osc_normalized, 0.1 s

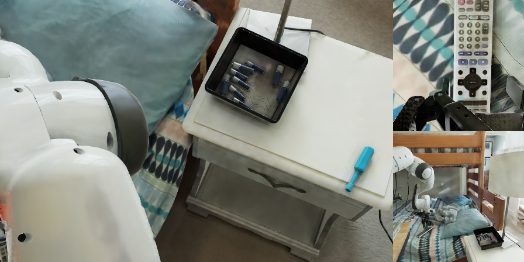R 214 482 105, -7 -18 -98, -67 74 -9, 72. Camera 135 13 1123, 38 15 -91, 36 -93 0

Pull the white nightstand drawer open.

[0.051, -0.079, 0.042, -0.034, -0.040, 0.002, 0.27]
